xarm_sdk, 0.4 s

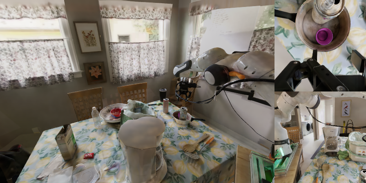R 555 -483 180, 0 20 -98, 88 48 9, 63. Camera 228 477 663, 63 -69 -36, -75 -66 -7
arm.set_servo_cartesian([554.6, -483.3, 179.7, 174.6, -10.2, 119.5])
arm.set_gripper_position(608)

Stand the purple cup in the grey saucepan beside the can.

finish()
